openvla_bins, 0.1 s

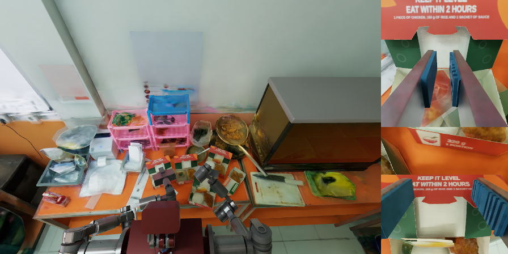R 125 353 1254, 9 42 90, 96 21 -20, 60. L -217 313 1268, -33 -18 93, 92 -27 28, 13. Camera 1282, 2 -66 -75

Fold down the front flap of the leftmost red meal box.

129 129 129 126 130 129 204 128 128 128 128 128 128 40
